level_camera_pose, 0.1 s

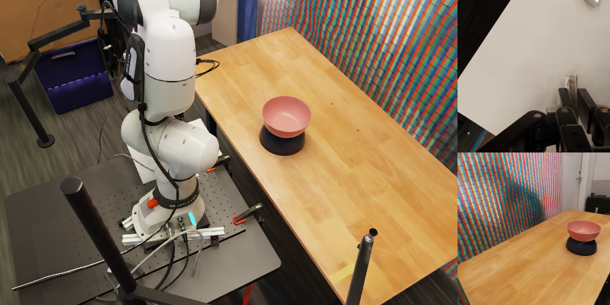R -176 1060 929, 37 90 -24, -53 -1 -85, 9. Camera 1079, 0 79 62, 100 0 0
R456765482537590476447499415009

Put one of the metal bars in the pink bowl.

R457756481539589477449500414000
